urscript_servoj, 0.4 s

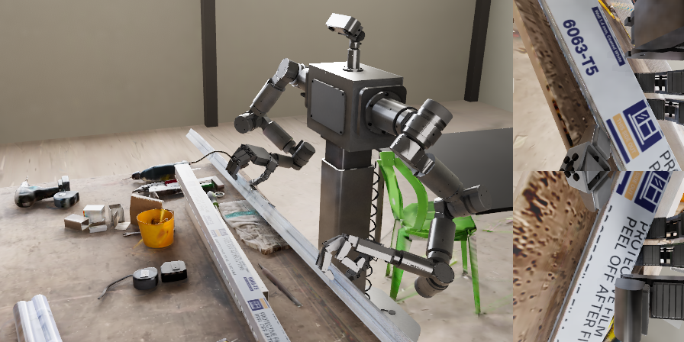R joints -65 60 -46 -93 -100 118 99, 272 -340 53, 55 8 -83, -83 19 -53, 45, tips -59 -62 139, -71 -119 138, -42 -126 130, -6 -90 63. L joints -40 -90 -131 96 -152 -85 -32, 262 438 49, 46 -3 -89, 88 7 46, 45, tips -57 80 129, -66 138 125, -34 140 123, -11 105 32. Camera 943 1678 861, -32 -88 -34, -94 34 0
servoj([-1.1389, 1.0558, -0.8005, -1.6157, -1.7376, 2.0569, 1.7363]) # right
rq_move(162) # right
set_thumb([-0.059, -0.062, 0.139]) # right
set_index([-0.071, -0.119, 0.138]) # right
set_middle([-0.042, -0.126, 0.130]) # right
set_ring([-0.006, -0.090, 0.063]) # right
servoj([-0.7055, -1.5749, -2.2936, 1.6716, -2.6510, -1.4904, -0.5633]) # left
rq_move(166) # left
set_thumb([-0.057, 0.080, 0.129]) # left
set_index([-0.066, 0.138, 0.125]) # left
set_middle([-0.034, 0.140, 0.123]) # left
set_ring([-0.011, 0.105, 0.032]) # left

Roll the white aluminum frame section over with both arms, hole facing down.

servoj([-1.2986, 1.1566, -0.6505, -1.1834, -1.8999, 2.1687, 1.8250]) # right
rq_move(184) # right
set_thumb([-0.058, -0.063, 0.138]) # right
set_middle([-0.042, -0.126, 0.131]) # right
servoj([-0.9219, -1.5562, -2.2707, 1.2367, -2.6770, -1.8974, -0.3356]) # left
rq_move(189) # left
set_thumb([-0.057, 0.081, 0.128]) # left
set_middle([-0.034, 0.141, 0.123]) # left
